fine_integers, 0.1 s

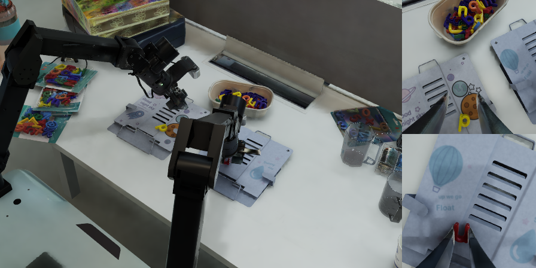R 435 -107 26, 37 20 -91, 46 -89 0, 20. L 480 82 89, 50 -23 -84, -41 -91 0, 40. Camera -370 -648 1054, 57 44 -70, 62 -79 1
43507,-10737,2620,-28849,-7093,-6280,1972,47983,8224,8912,28330,-6064,8484,4045

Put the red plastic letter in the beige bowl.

43408,-10761,2425,-28908,-7104,-6153,486,44657,9663,7849,28826,-6073,7428,4084
